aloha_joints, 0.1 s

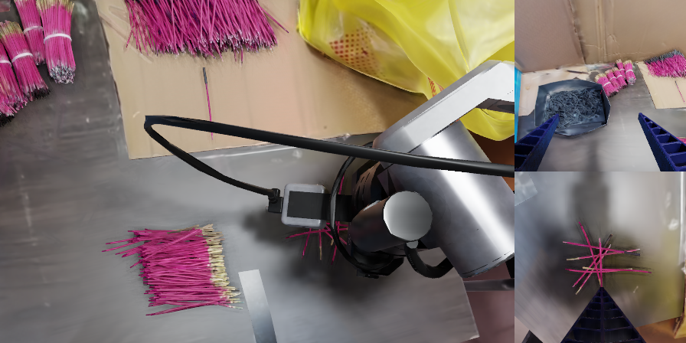R joints -78 -40 99 -116 -62 69 -50, 220 -100 29, 0 -1 -100, 88 -47 0, 0. L joints 24 36 28 -142 55 58 97, 352 328 237, 81 -20 -56, -26 -97 -3, 103. Camera 226 141 715, 13 -21 -97, -37 -92 15
[0.419, 0.635, 0.481, -2.471, 0.967, 1.008, 1.696, 1.00, -1.357, -0.691, 1.729, -2.021, -1.076, 1.197, -0.870, 0.00]

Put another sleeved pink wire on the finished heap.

[0.419, 0.635, 0.481, -2.471, 0.967, 1.008, 1.696, 1.00, -1.415, -0.739, 1.685, -2.040, -1.166, 1.213, -0.923, 0.00]
